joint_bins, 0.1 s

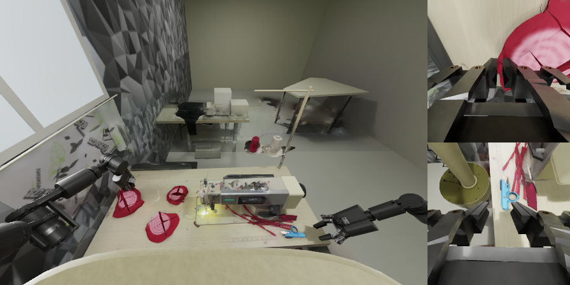R joints -89 26 83 -71 100 86 -107, 394 -500 96, 3 57 -82, 100 -5 0, 39. L joints -129 -71 132 -53 -27 66 71, 669 524 65, 25 12 -96, -97 6 -25, 9. Torso joints 271. Base. Camera 112 -1 844, 80 0 -61, 0 -100 0

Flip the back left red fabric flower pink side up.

128 128 128 128 128 128 128 126 127 122 130 142 137 110 124 22 128 128 128 128
